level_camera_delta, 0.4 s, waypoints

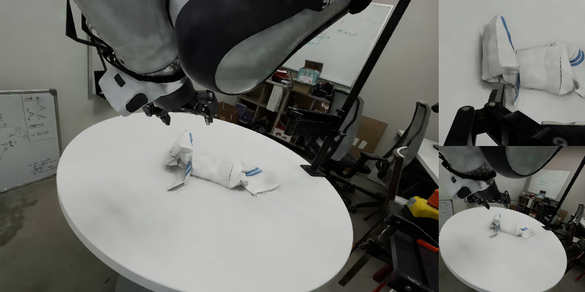R -25 170 450, 30 67 68, 95 -29 -13, 87. Camera 360, 11 42 90, 97 -26 0

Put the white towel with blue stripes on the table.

R500503500501499499501
